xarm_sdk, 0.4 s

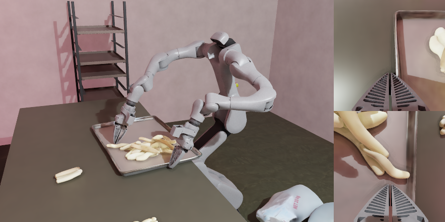R 685 15 23, 43 5 -90, 90 9 43, 4. L 466 393 23, 50 5 -87, 10 -100 -1, 2. Camera 954 1695 827, -31 -89 -34, -94 33 0
right.set_servo_cartesian([685.3, 14.5, 23.5, 154.3, -0.3, 96.2])
right.set_gripper_position(28)
left.set_servo_cartesian([465.8, 392.9, 23.0, -179.6, -30.1, 5.5])
left.set_gripper_position(12)

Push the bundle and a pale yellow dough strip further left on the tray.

right.set_servo_cartesian([679.4, 32.1, 20.6, 153.9, -0.1, 96.3])
left.set_servo_cartesian([465.2, 394.2, 22.4, -179.2, -30.1, 5.4])
left.set_gripper_position(27)
